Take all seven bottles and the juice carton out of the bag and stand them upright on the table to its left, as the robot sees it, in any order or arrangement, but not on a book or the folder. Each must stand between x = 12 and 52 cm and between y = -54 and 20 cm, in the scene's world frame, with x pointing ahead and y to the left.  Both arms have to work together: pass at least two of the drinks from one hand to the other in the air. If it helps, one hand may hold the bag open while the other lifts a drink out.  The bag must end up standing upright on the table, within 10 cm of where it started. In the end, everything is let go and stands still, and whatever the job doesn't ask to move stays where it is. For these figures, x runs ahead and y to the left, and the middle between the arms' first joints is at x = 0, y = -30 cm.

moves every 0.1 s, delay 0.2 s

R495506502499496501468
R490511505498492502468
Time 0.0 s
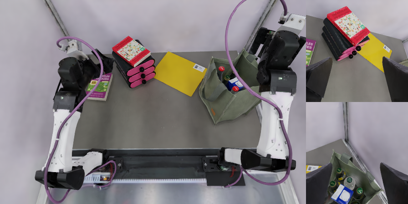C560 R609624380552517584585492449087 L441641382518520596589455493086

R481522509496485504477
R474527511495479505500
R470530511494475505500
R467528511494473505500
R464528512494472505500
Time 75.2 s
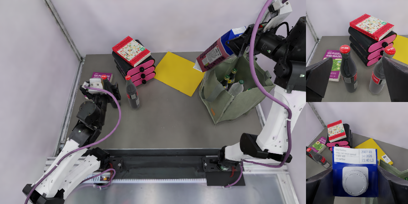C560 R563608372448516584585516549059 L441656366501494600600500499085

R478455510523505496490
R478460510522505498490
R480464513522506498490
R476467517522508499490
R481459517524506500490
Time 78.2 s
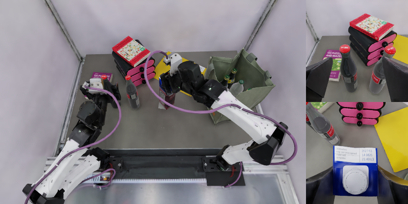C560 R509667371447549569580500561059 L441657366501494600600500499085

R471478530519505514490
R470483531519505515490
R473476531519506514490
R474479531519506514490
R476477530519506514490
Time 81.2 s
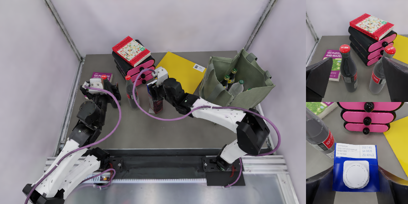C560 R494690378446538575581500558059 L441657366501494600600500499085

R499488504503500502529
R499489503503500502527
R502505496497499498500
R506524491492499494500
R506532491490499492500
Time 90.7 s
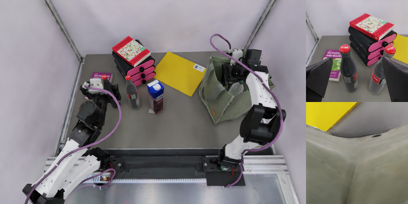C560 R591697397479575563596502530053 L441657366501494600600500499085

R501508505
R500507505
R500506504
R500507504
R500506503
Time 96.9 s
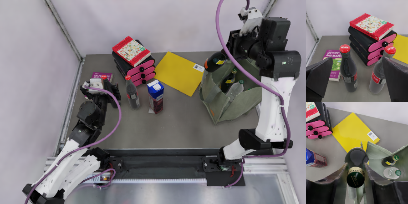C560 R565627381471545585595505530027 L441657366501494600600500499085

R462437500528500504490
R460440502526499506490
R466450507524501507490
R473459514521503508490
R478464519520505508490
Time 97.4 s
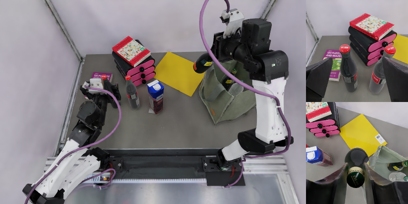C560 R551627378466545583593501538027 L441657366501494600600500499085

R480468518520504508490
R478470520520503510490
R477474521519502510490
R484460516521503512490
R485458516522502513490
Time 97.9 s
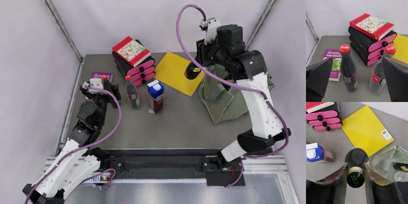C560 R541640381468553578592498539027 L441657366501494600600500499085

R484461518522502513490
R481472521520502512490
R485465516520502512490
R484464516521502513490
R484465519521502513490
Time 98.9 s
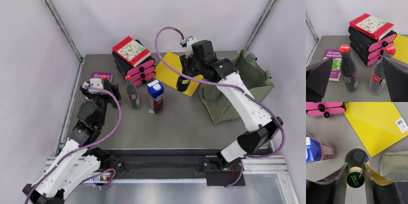C560 R531664385469564571591498542027 L441657366501494600600500499085

R483474523518501512490
R482478524517501511490
R479481526516501511490
R477487527516501511490
R478481525516501512490
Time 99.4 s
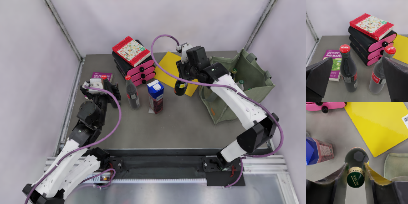C560 R529675387470566568590497543027 L441657366501494600600500499085

R479485525516501511490
R480485526516501512490
R478489527517501512490
R479482526517501512490
R479483525516500512490
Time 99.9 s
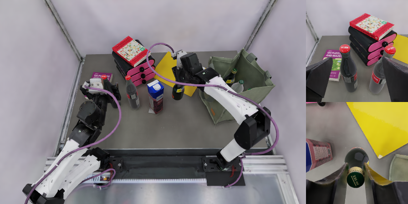C560 R526689389470570565590497544027 L441657366501494600600500499085

R480479525517501512490
R480478526518501513490
R481478525517501513490
R481474524517501512490
R483476521516500511490
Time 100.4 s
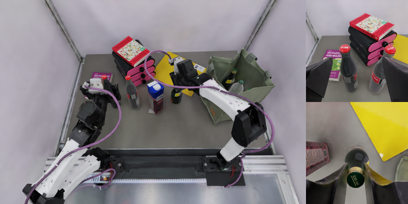C560 R524700390471571564590497544028 L441657366501494600600500499085

R485481518514500510490
R487484516512500509490
R488487513510500508490
R490490511509500507490
R491493509508500507490
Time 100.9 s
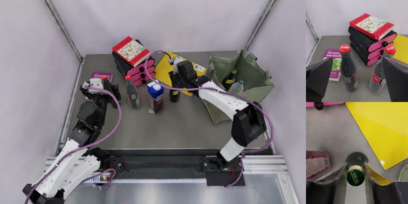C560 R522700394468565569590498544028 L441657366501494600600500499085

R491496508507500506490
R492495506506500505490
R494495505505500504490
R494495503504500504490
R494496503503500504490
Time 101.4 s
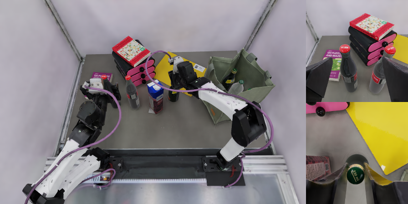C560 R521700395466561571590499543028 L441657366501494600600500499085

R494496503503500504490
R495496502503500504490
R495496502503500503490
R496496502502500503490
R497496500
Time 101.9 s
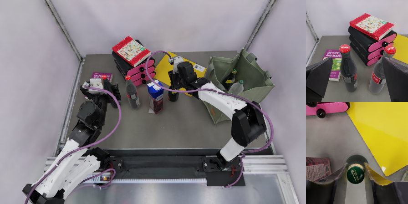C560 R521700396466560572590499543028 L441657366501494600600500499085

R498496500
R498496499
R498496499
R498496499
R498497499
R498497500
R499497500
R500497500
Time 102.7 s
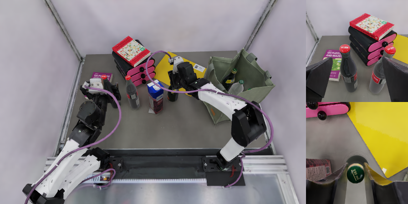C560 R520700396465559573590500543027 L441657366501494600600500499085

R500497500
R500497500
R500497500
R500497500
R500497500
R500497500
R500497500
R499497500
R500497500501500500526
R500497500501500500526
R500497500501500500524
R502499501
R504502502
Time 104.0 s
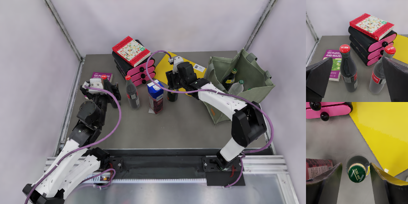C560 R519699396463558573590502544051 L441657366501494600600500499085

R504503501
R503503501
R505492498
R507480494
R513460489499501497500
R519441484499501497500
R529431483497501497500
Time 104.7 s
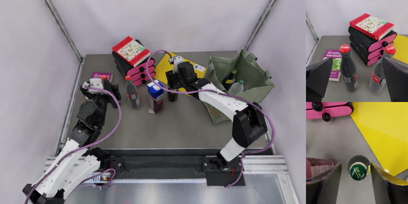C560 R519697395463558573590502544052 L441657366501494600600500499085

R540436481494501495500
R551450480489501493500
R559463481486501491500
R563473479483499490500
R563477478482498490500
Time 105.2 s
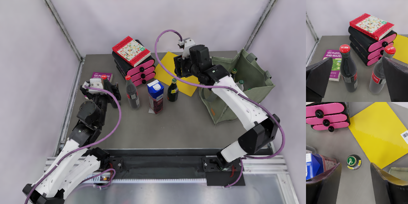C560 R529667392464554576591502541052 L441657366501494600600500499085

R557490480481497491500
R551504481480496492500
R545515481478496492500
R530518483481495494500
R531516485484495496500
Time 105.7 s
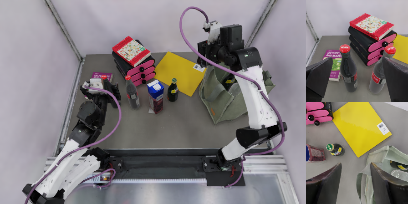C560 R552650390471562573593499537052 L441657366501494600600500499085

R534517484484496496500
R543515487485497497500
R533514490487497497500
R530522488487496498500
R529529486486496498500
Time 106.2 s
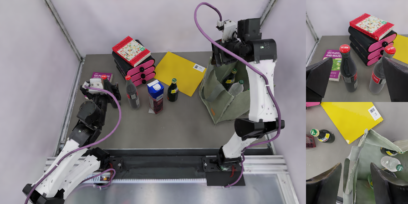C560 R569650388476571566593498536052 L441657366501494600600500499085

R536531487486497498500
R538540487486498498500
R533544487486498499500
R526547487487497500500
R524540490492497500500
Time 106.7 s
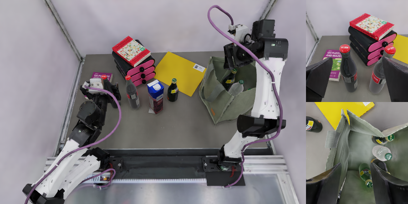C560 R581657385479578559593498535052 L441657366501494600600500499085

R523535492496497499500
R518527493498497500500
R516524495499498500500
R513522497499498500500
R512522496
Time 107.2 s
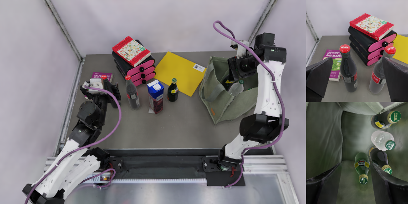C560 R590674381481585548594501535052 L441657366501494600600500499085

R510518496498498501500
R509515496
R507512495
R505512494498499502500
R504511494498499502500
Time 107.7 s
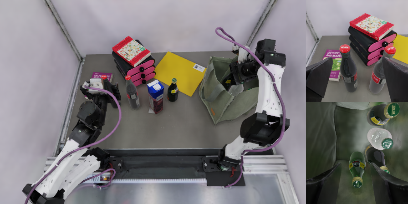C560 R595680380483586547593499535052 L441657366501494600600500499085

R503509494
R504510493498499502500
R504510493498499502500
R502507494498499502500
R501505495498499503500
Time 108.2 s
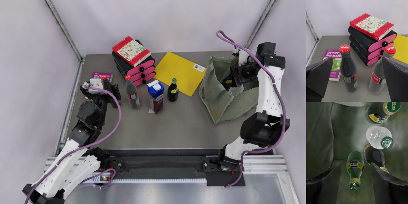C560 R597684379483587547593499535052 L441657366501494600600500499085

R500504495498499503500
R500504495498499503500
R499504495498499503500
R499504495498499503500
R499504495498500503500
R498504495498500502500
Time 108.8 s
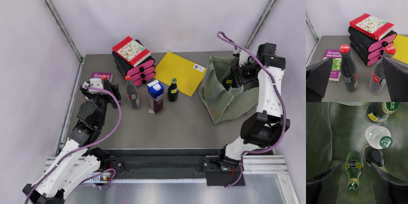C560 R597684379483587547593499536052 L441657366501494600600500499085

R498503495
R498502496
R498500497
R499500497
R499500497
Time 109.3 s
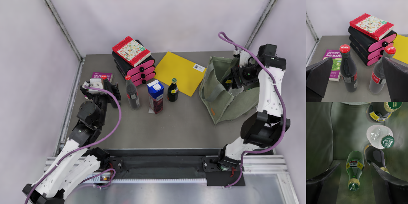C560 R597685379481587546593501536052 L441657366501494600600500499085

R499499498
hold
hold
hold
hold
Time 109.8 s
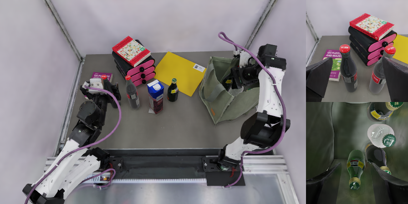C560 R597685378481587546593501536052 L441657366501494600600500499085

hold
R502505494
R503510488
R506519480
R510521481
R510515490503499499500
R509513496504498499500
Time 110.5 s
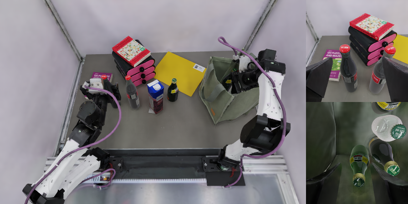C560 R597689371481589542594504535052 L441657366501494600600500499085

R508512500505498499500
R508515497504498499500
R507512497504499499500
R507508501505499499500
R506507502504499499500
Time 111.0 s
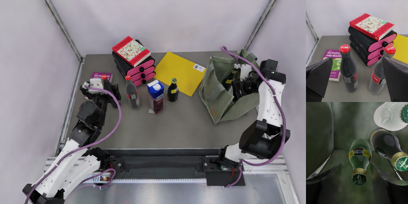C560 R599696365481589542594504535052 L441657366501494600600500499085

R506507502504499499500
R506508502503499499500
R505508501503499500500
R505507501503499500500
R505505503503499500500
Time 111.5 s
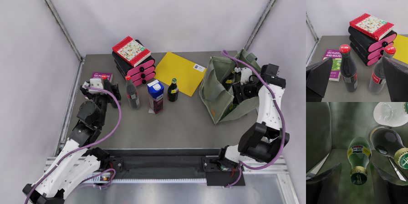C560 R600698363481588543594503535052 L441657366501494600600500499085

R504503504503499499500
R503502506503499499500
R503502505
R503502505
R503502505
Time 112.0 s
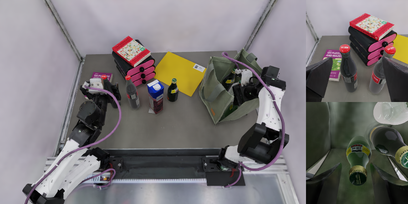C560 R601700362481588544594502535052 L441657366501494600600500499085

R502501504
R502501504
R501501502
hold
hold
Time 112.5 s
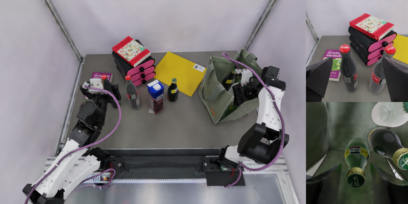C560 R601700364482587546593501536052 L441657366501494600600500499085

hold
hold
R500501500499500501460
R500501500499500501460
R500501500499500501460
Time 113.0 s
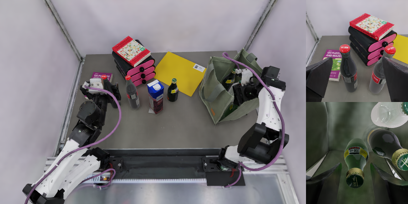C560 R601700364482587546593501536047 L441657366501494600600500499085

R500501499499500500474
R500501500499500500474
R500501500499500500474
R500493500
R499486500
R497470501501500501490
R494453501503500501490
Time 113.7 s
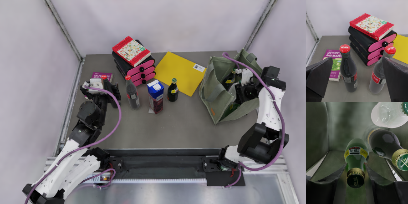C560 R601700364481587546593501536028 L441657366501494600600500499085

R489432503508500502490
R486418507514500503490
R483412509519500505490
R480412509521500508490
R479413509522499510490
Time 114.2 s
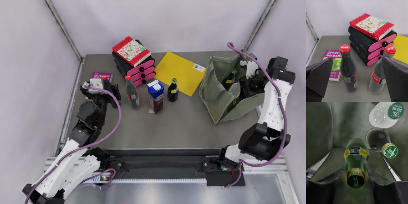C560 R601684365481585548593501536028 L441657366501494600600500499085

R480413509524499512490
R481411510527499512490
R480408510530498512490
R480429508525497510490
R478426509527496510490
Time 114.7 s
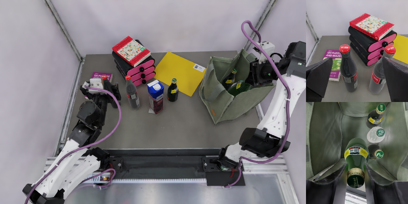C560 R598658368475571565594501534028 L441657366501494600600500499085

R476422510528496511490
R480430509525496508490
R476419509530496507490
R471415507532495508490
R475426507528495506490
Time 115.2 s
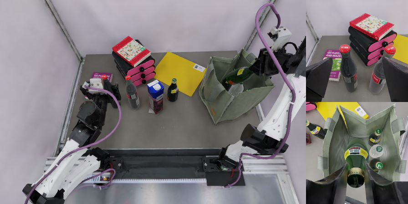C560 R595640370470556577594505533027 L441657366501494600600500499085

R468422507531494504490
R462420505531494503490
R466431504528494501490
R459431497527494500490
R456430490527496498490
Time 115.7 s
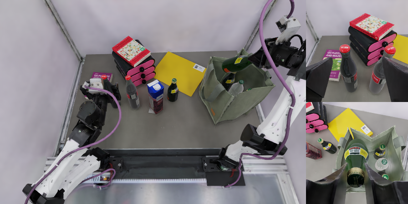C560 R589628373465542584594512533027 L441657366501494600600500499085

R463435490526497496490
R467436489526498497490
R469439488525501497490
R464441489525502496490
R455442489524501496490
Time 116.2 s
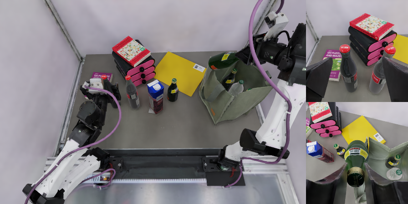C560 R575623372458537583591514540027 L441657366501494600600500499085

R454448487523501498490
R460452488522504499490
R471454491521506500490
R475460496520507502490
R478467500519508503490
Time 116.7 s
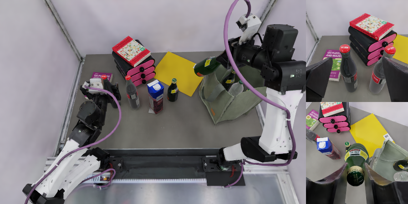C560 R555623367453541578587507548027 L441657366501494600600500499085

R481471502518508504490
R481474503519508506490
R483472506520508509490
R483473508521508510490
R489460510522508512490
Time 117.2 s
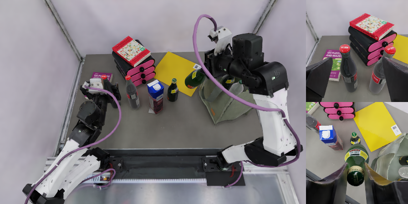C560 R543635363456553573586501551027 L441657366501494600600500499085

R488461512522507513490
R487466514521507514490
R483477514519506513490
R486471512519505513490
R485471513518505514490
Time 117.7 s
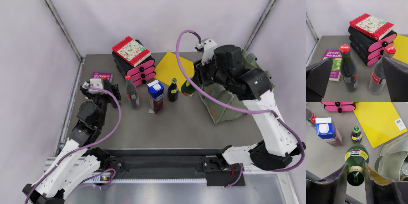C560 R538647362460558571586498550027 L441657366501494600600500499085

R485471515519505514490
R483478515519505514490
R486471514519505514490
R485474515518505514490
R484475517518506515490
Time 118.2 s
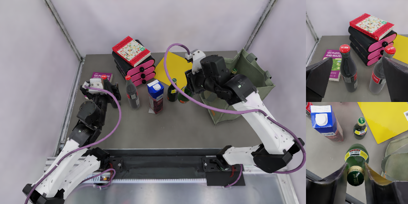C560 R533660362462564567586497552027 L441657366501494600600500499085

R481482518518505514490
R484475517518505514490
R483476517517505514490
R482477519518505514490
R480485521517505514490
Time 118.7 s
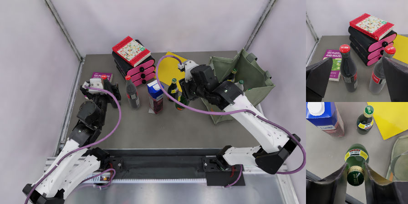C560 R530673361463568563585497553027 L441657366501494600600500499085

R482478519517505514490
R482479520517505514490
R480481522517505514490
R477490524517505514490
R480483522516505513490
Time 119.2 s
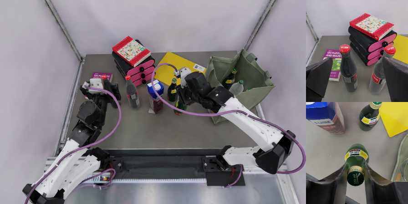C560 R528685361464571561585498553027 L441657366501494600600500499085

R481484523516505513490
R480481524517505513490
R480483525518505514490
R481483524517505513490
R482477524516505513490
